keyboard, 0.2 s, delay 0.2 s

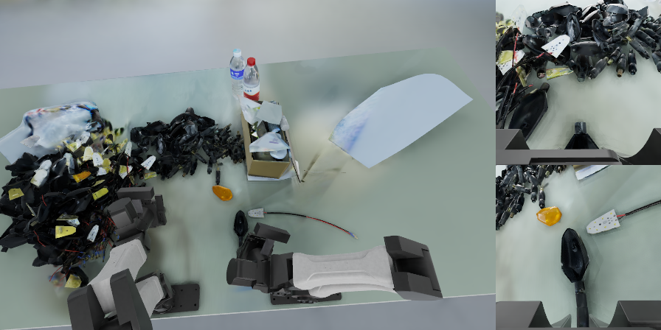R -30 818 203, -28 65 71, 87 48 -9, 21. L -317 827 343, -2 56 83, 100 0 3, 50. Camera 844, -1 85 53, 100 2 0

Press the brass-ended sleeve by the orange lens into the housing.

R> a10 r21 w29 k4 q2 l3 z12 L> r6 s2 x10
